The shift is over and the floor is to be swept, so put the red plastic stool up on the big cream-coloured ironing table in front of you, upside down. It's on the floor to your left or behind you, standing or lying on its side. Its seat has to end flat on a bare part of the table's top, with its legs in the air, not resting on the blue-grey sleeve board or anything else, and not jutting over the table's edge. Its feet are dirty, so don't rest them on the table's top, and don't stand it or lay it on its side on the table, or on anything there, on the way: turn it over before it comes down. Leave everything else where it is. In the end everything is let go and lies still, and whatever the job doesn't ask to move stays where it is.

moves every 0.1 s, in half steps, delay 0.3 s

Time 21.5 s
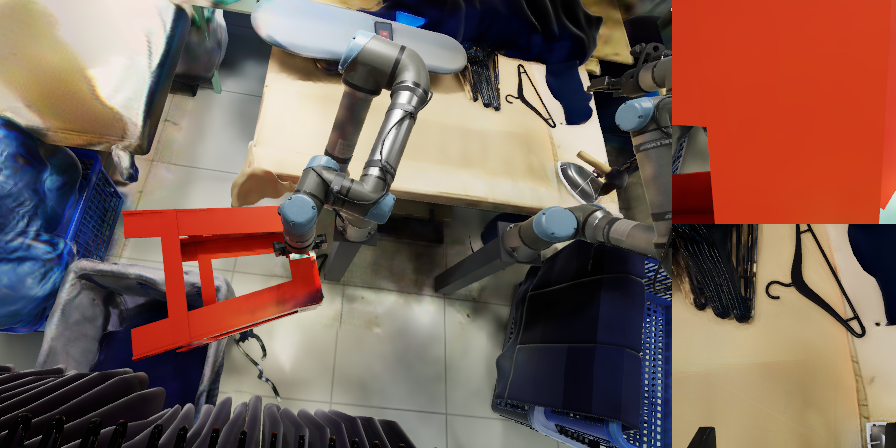C568 R741714455504587549600500492088 L507759327505600505598494521076

L483420599497494508490
L487420601497494508490
L497422599499496508490
L501424599499496506490
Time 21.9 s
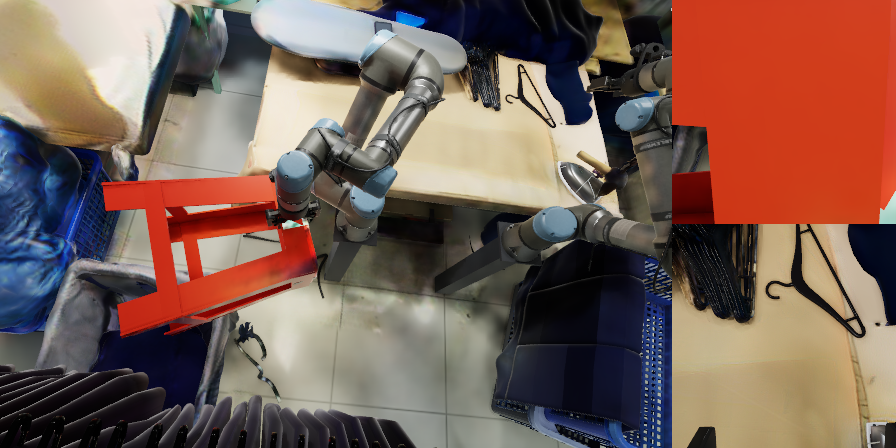C568 R741714455504587549600500492088 L501745344500600504597499526076

L509422600499498506490
L514420601497500506490
L523420598497500506490
L529422597
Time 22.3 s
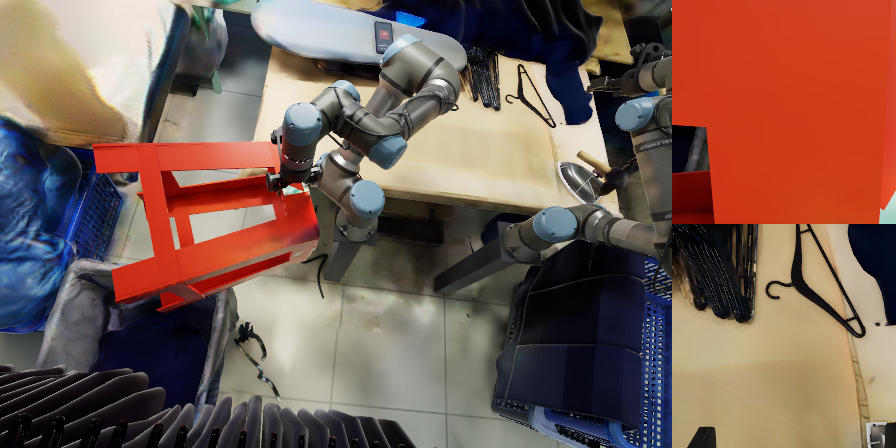C568 R741714455504587549600500492088 L500731362496600503596503528076

L537422592499502504490
L539422592
L544420587498506502490
L548420584
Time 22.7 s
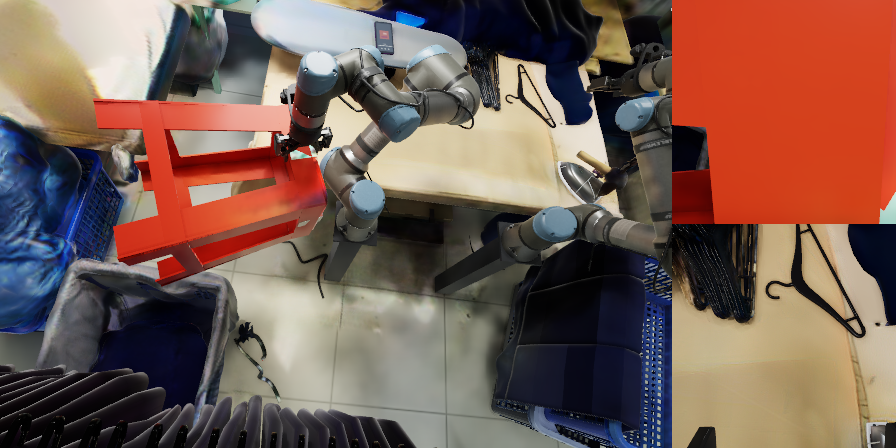C568 R741714455504587549600500492088 L505717380492600501596507528076

L531450552
L513478520
hold
hold
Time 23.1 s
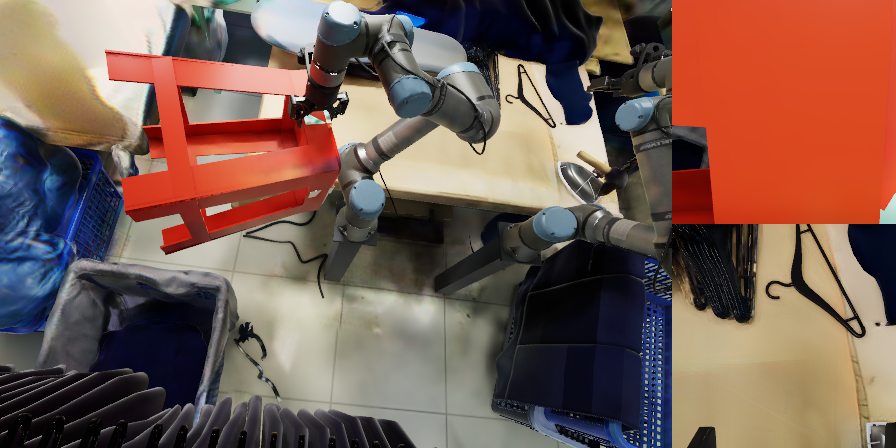C568 R741714455504587549600500492088 L512703396491600501596509525076

hold
hold
L501500504500506502490
L503502510500512502490
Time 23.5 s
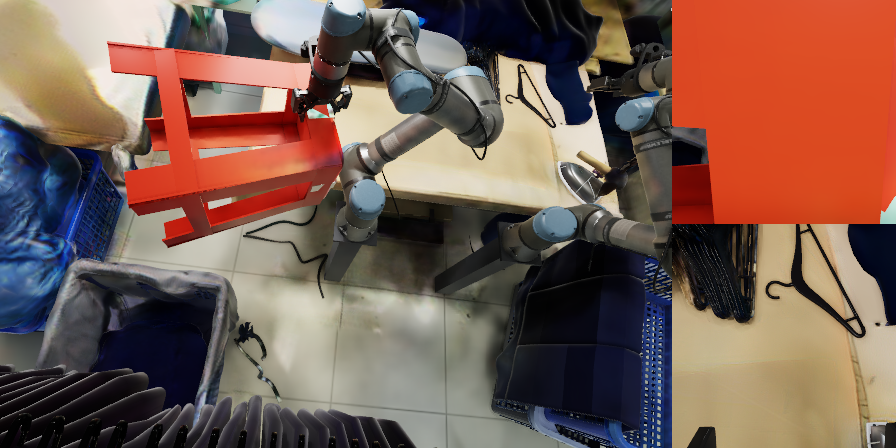C568 R741714455504587549600500492088 L513701397491600501596508526077

L505504520501520504490
L507506525501524504490
L508506529501528504490
L510506531501530504490
L508504529499530504490
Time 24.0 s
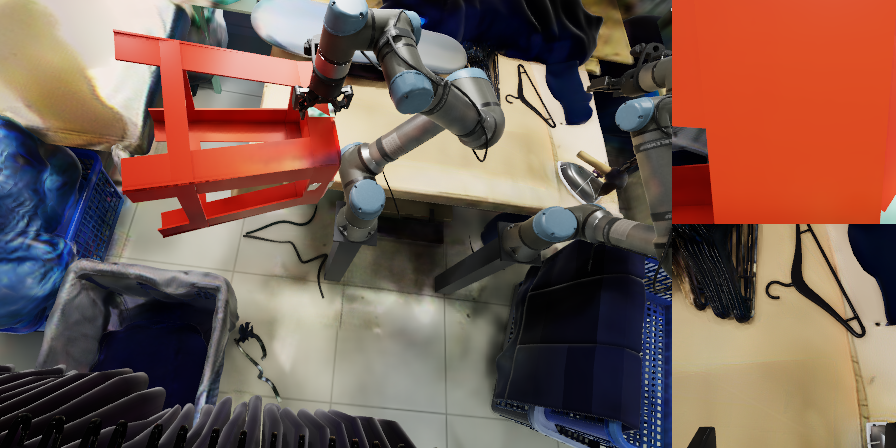C568 R741714455504587549600500492088 L514702399490599502598510518077

L510504529501530504490
L510504529501530504490
L510506527501528504490
L510506529501530506490
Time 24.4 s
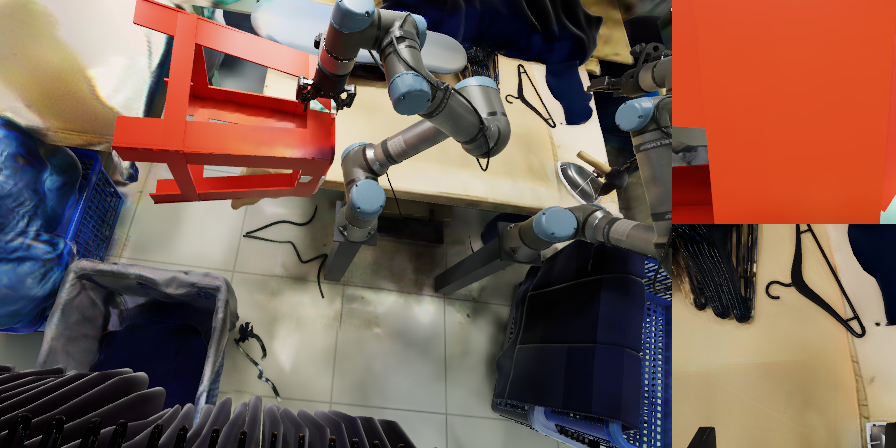C568 R741714455504587549600500492088 L515702405488599504599512499077

L510506529501532504490
L510506529501530504490
L510504529501530504490
L510506529503530504490
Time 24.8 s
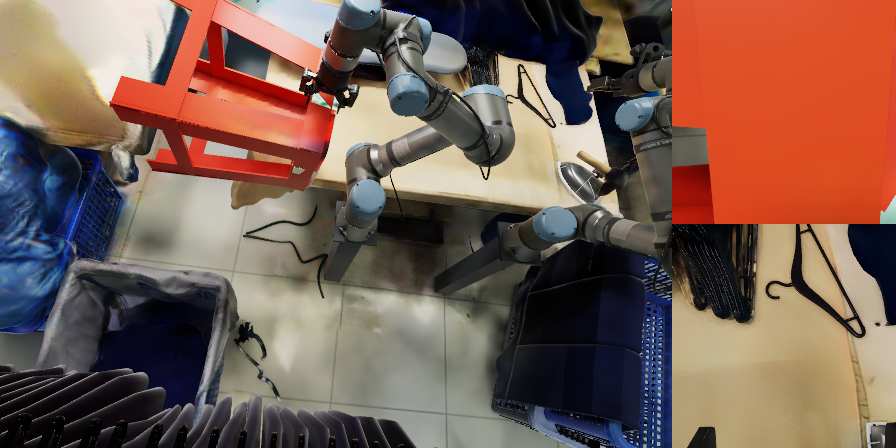C568 R741714455504587549600500492088 L517703409486599506597515481077

L512504527503530504490
L512506527503530504490
L512504529503532504490
L510504527503530504490
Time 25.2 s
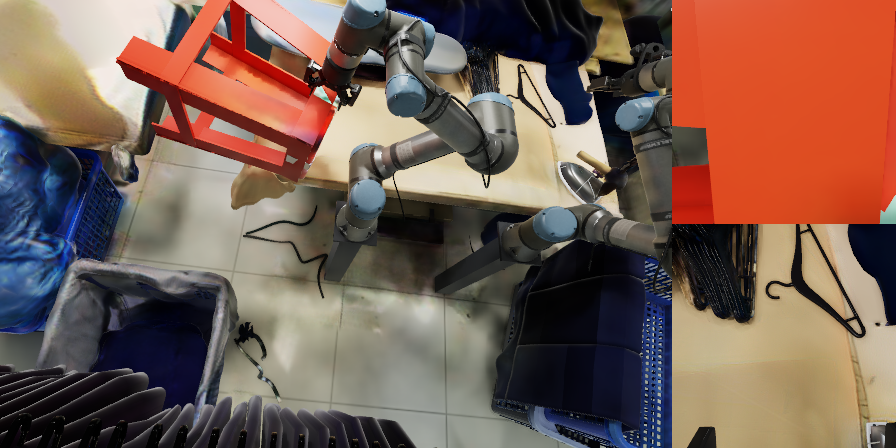C568 R741714455504587549600500492088 L519704415486599510591517463077

L511504525503530504490
L512506527503532504490
L512506527503528504490
L512504527503530504490
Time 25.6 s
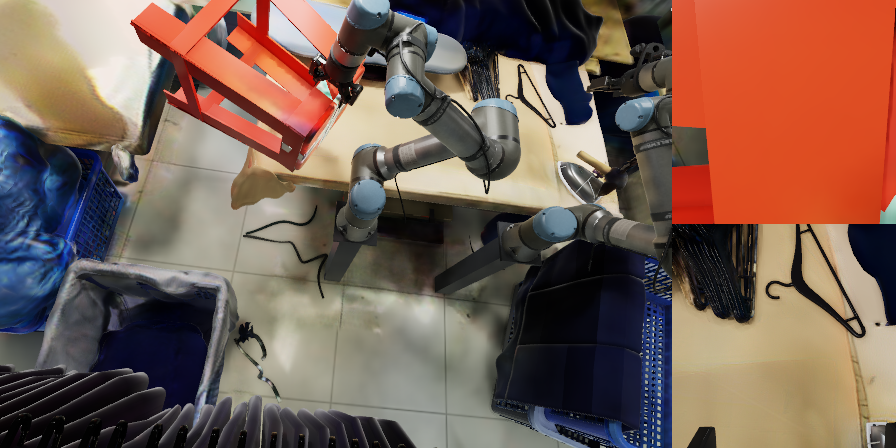C568 R741714455504587549600500492088 L521705419486598514582519447077

L511506525504532503490
L513504524504530503490
L513506524504528501490
L516504526502532502490
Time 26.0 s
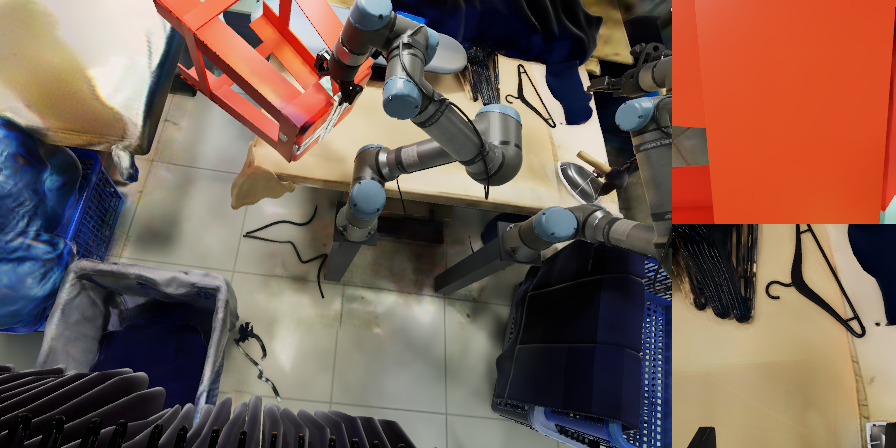C568 R741714455504587549600500492088 L523706423487598517571522433077

L513504522502530502490
L513506522504530503490
L513506524506530503490
L513506522504528501490
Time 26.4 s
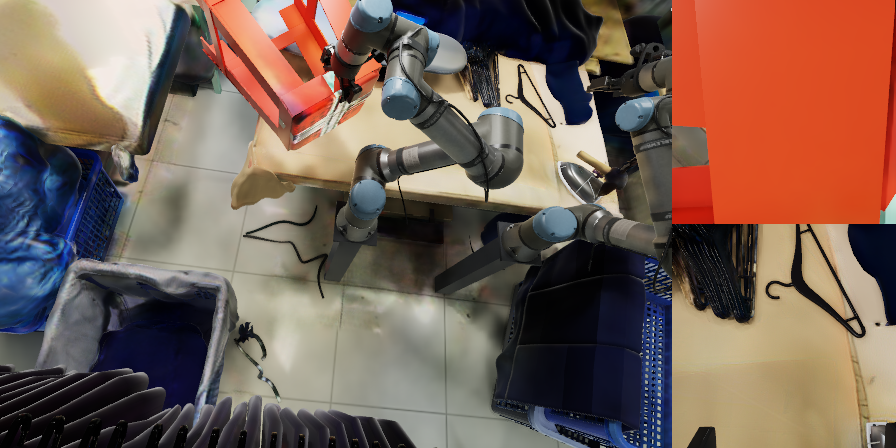C568 R741714455504587549600500492088 L526706428489597522556524420077

L515504520504528501490
L517506522504532501490
L515504522506530501490
L515506520504530501490
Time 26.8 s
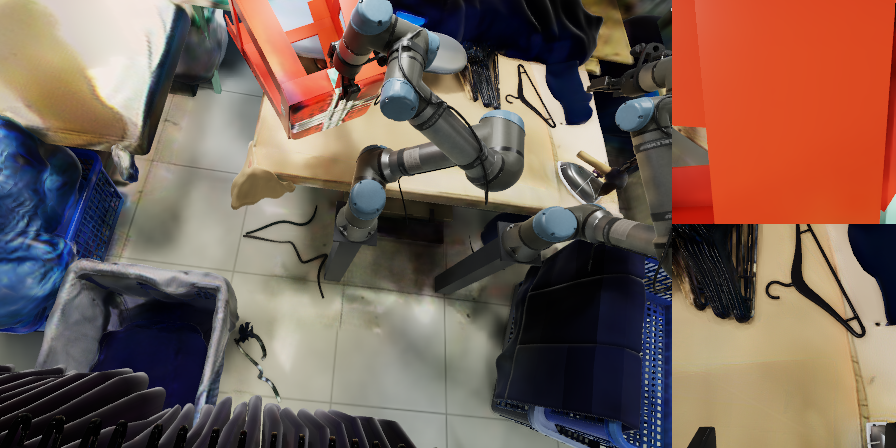C568 R741714455504587549600500492088 L528707432492596526540527413077

L515508522506532499490
L515506520506528499490
L517506520506528499490
L517506520506532501490
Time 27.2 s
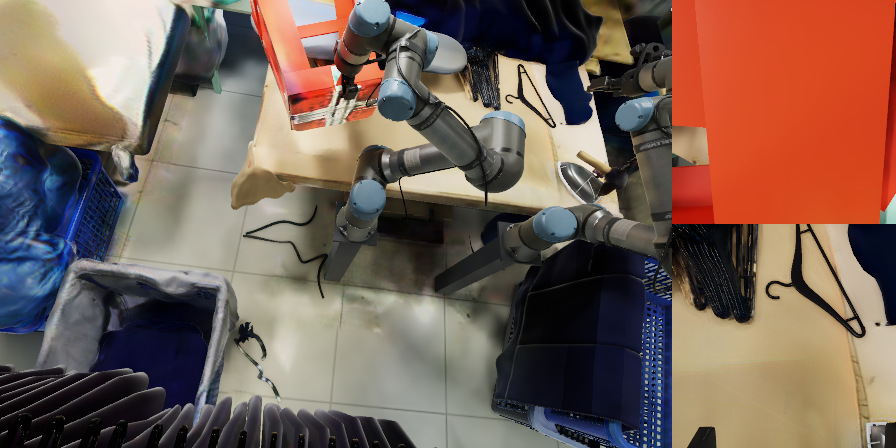C568 R741714455504587549600500492088 L531708435496595530523530407077

L517506518506528501490
L517506518508528499490
L519506520508532499490
L517506518506528499490
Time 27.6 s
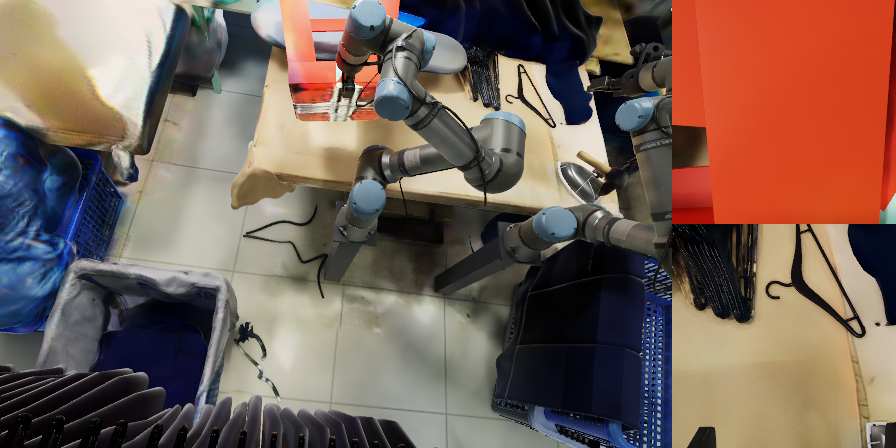C568 R741714455504587549600500492088 L533709439502594533504533406077

L516506516506528497490
L521508517508532497490
L527508523514544496490
L527508523514544496490
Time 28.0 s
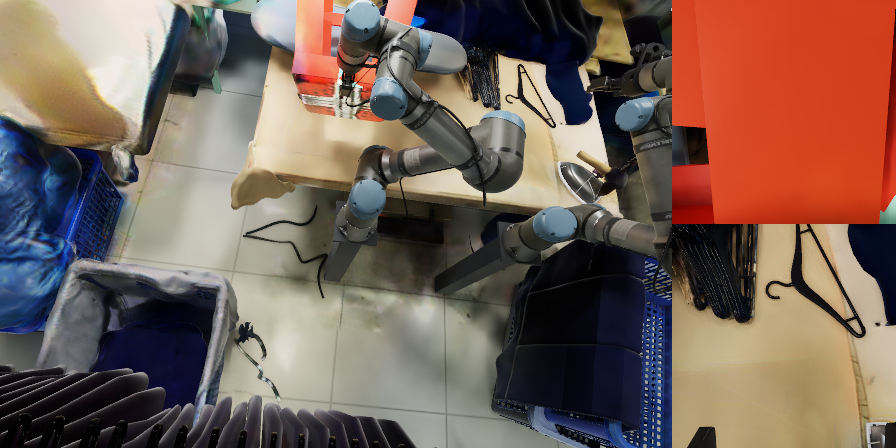C568 R741714455504587549600500492088 L536710441508593536488537408077

L529508522513544494490
L529510520513542494490
L520504513510526497490
L520506511510526497490
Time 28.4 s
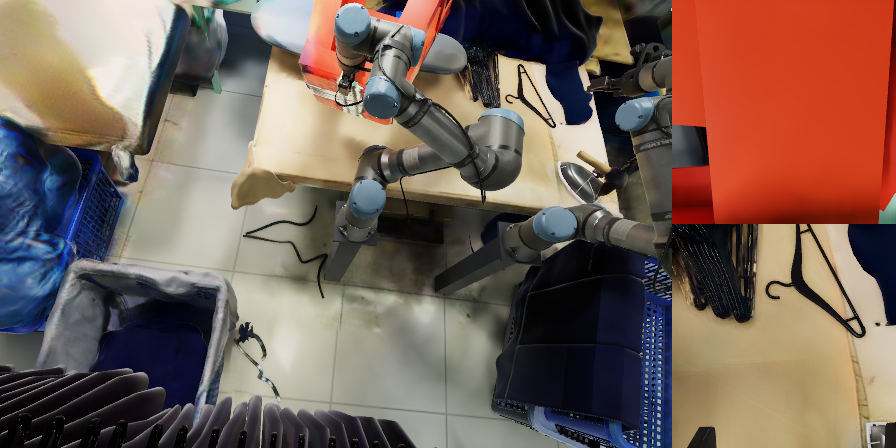C568 R741714455504587549600500492088 L541711445519590539466543416077

L524508513511530494490
L522506511511528494490
L522506511511526492490
L524506511511528490490
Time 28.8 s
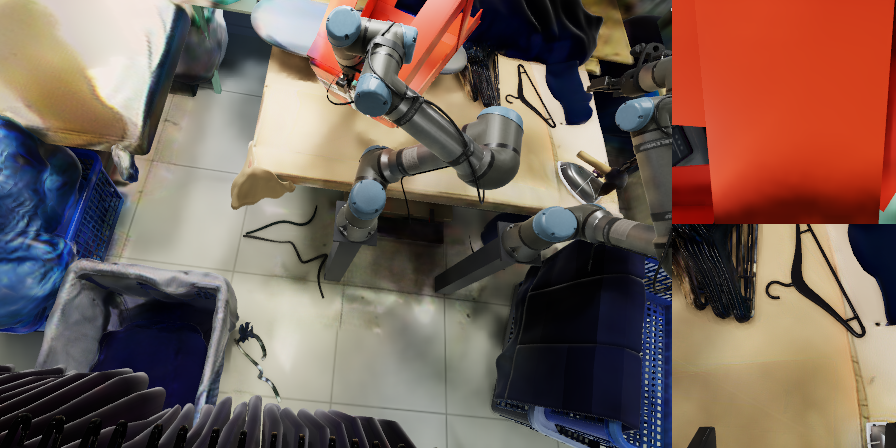C568 R741714455504587549600500492088 L544712447529587540452549428077

L522506511511526492490
L523506509511524490490
L525506509513526490490
L525506507511524488490
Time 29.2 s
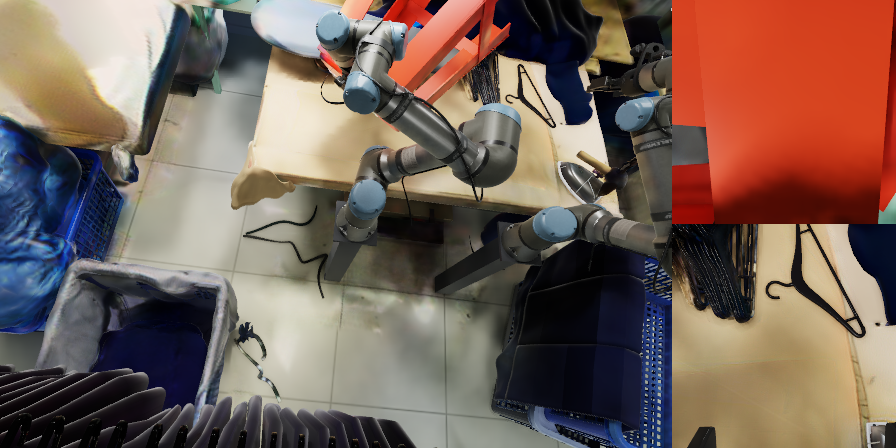C568 R741714455504587549600500492088 L548713449540583539442556441077

L521506505509522489490
L523506505509522489490
L525506507510526487490
L523506507510522487490
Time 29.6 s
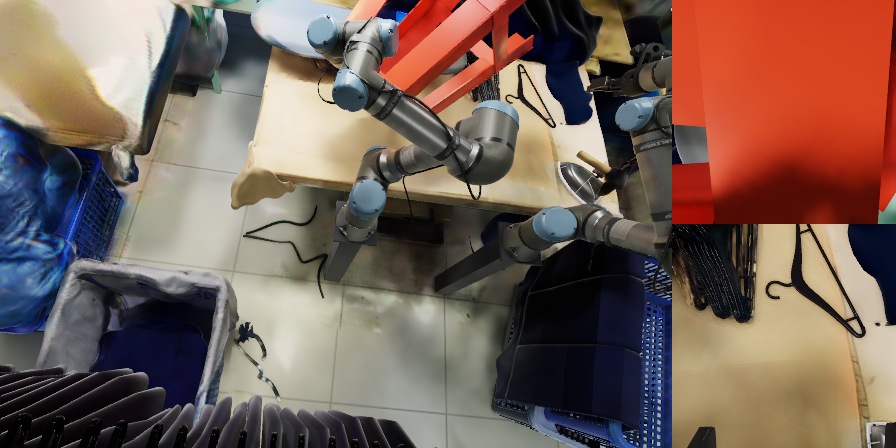C568 R741714455504587549600500492088 L552714450550578538437563454077

L521506505508518487490
L521506503508518487490
L520504501507516489490
L514504502505510491490
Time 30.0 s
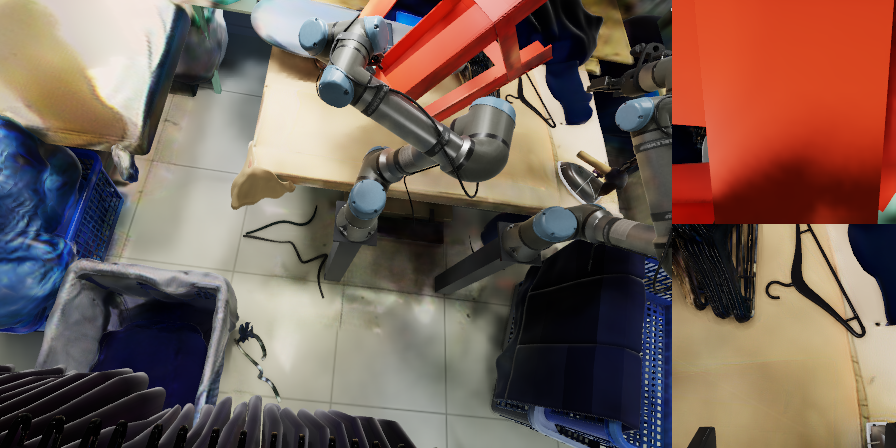C568 R741714455504587549600500492088 L556716451560572534436569467077

L512502502503508492490
L512502502503510490490
L514502502505512489490
L514502502505510491490
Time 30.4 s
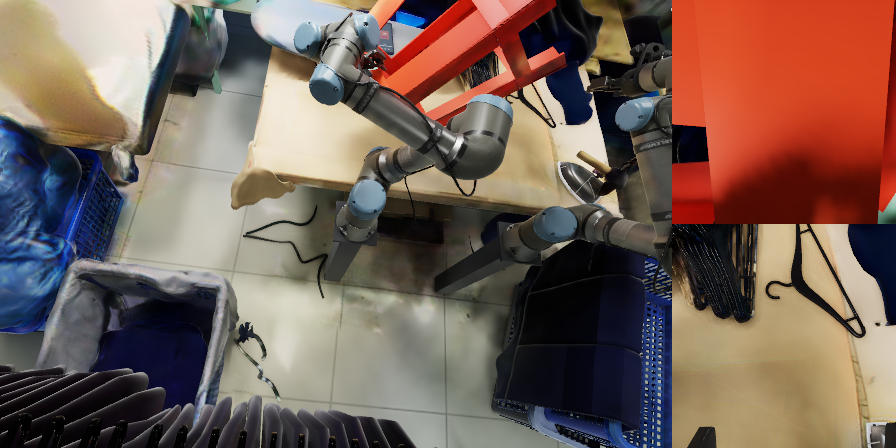C568 R741714455504587549600500492088 L558716451567567531437574476077

L512502502503508492490
L512502500501508492490
L510502501503508492490
L508502499501506494490
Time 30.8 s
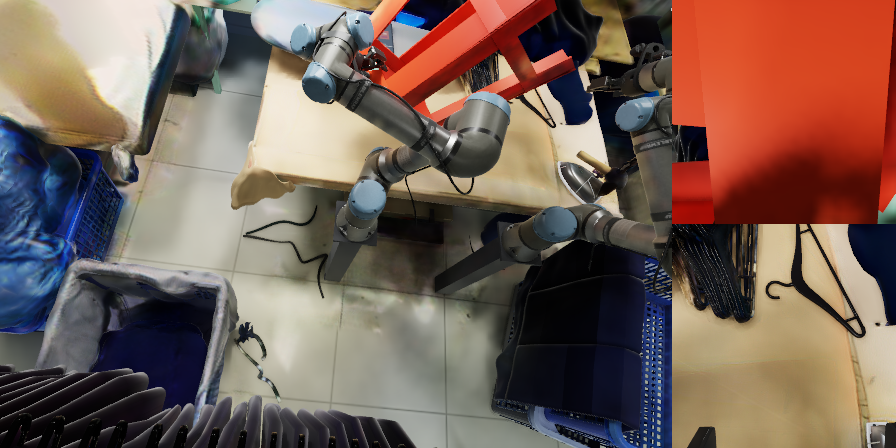C568 R741714455504587549600500492088 L560717451572563528439577482077

L508502501501504494490
L508502501501504494490
L510500501501504494490
L510500501501506494490
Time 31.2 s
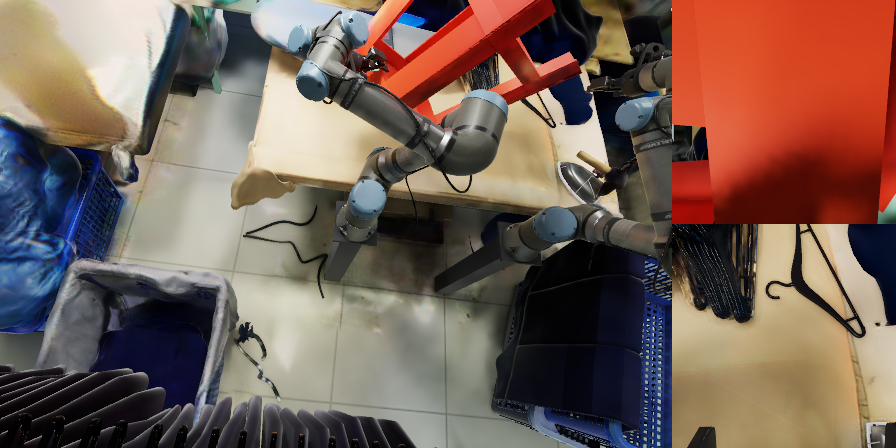C568 R741714455504587549600500492088 L561717451576560526442580485077

L510500501501506494490
L508502501501506494490
L508500499501504494490
L506500499499504494490
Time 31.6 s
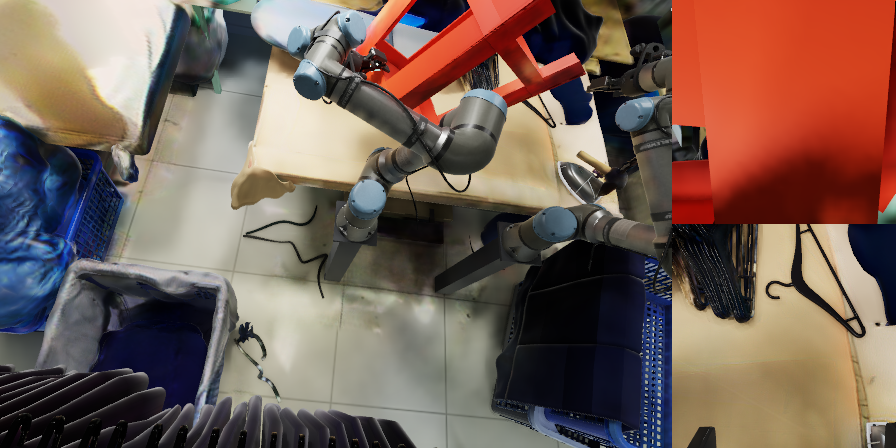C568 R741714455504587549600500492088 L563717451578558524443581488077

L508500499499504494490
L508502501499504494490
L510500501501504494490
L508500501501504494490
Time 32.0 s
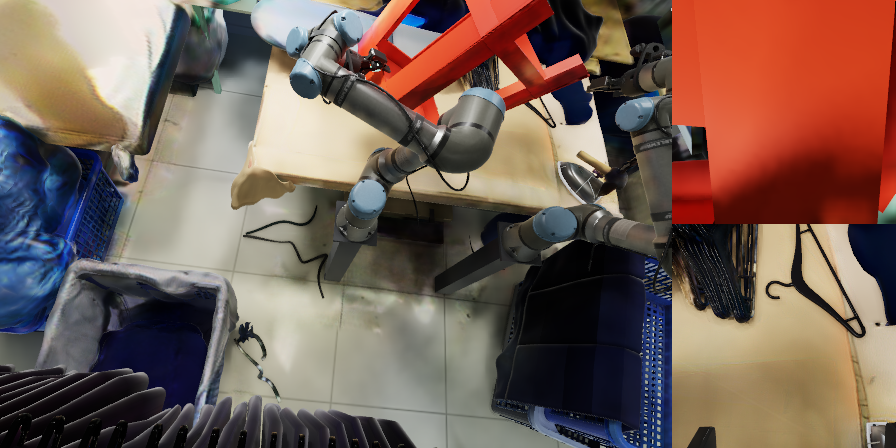C568 R741714455504587549600500492088 L563718451580555522445583490077

L506500499
L504500499
hold
hold
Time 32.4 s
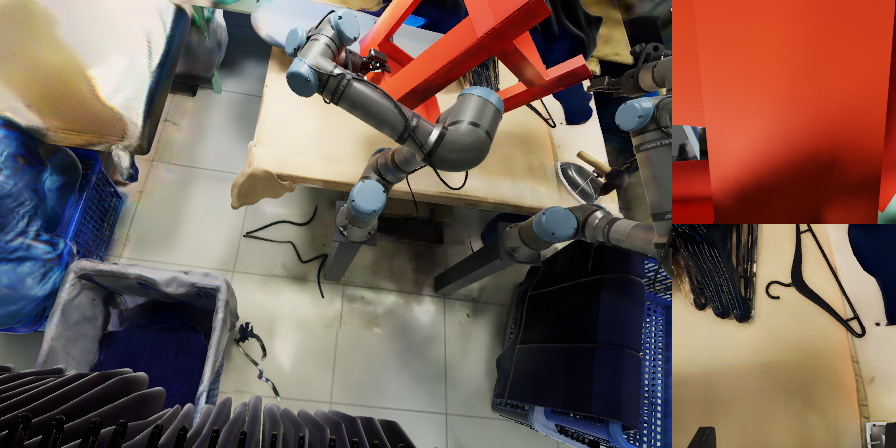C568 R741714455504587549600500492088 L564718452582553520447584492077

hold
hold
hold
hold
